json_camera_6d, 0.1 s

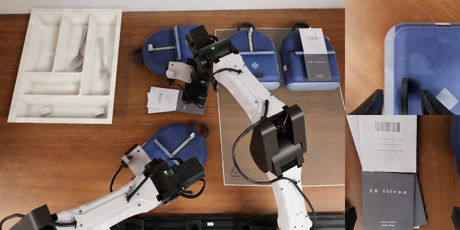R 52 -84 897, -27 26 93, 15 -94 30, 91. L -70 165 797, -27 1 96, 73 -65 21, 36. Camera 896, -2 -32 -95
{"right": {"position": [0.052, -0.084, 0.897], "rotation": [-0.951, -0.218, -0.218, 0.147, -0.942, 0.303], "gripper": 0.091}, "left": {"position": [-0.070, 0.165, 0.797], "rotation": [-0.630, -0.758, -0.168, 0.728, -0.652, 0.213], "gripper": 0.036}}

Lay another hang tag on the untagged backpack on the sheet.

{"right": {"position": [0.040, -0.080, 0.889], "rotation": [-0.944, -0.225, -0.242, 0.150, -0.944, 0.293], "gripper": 0.092}, "left": {"position": [-0.071, 0.166, 0.798], "rotation": [-0.627, -0.758, -0.178, 0.726, -0.652, 0.217], "gripper": 0.036}}
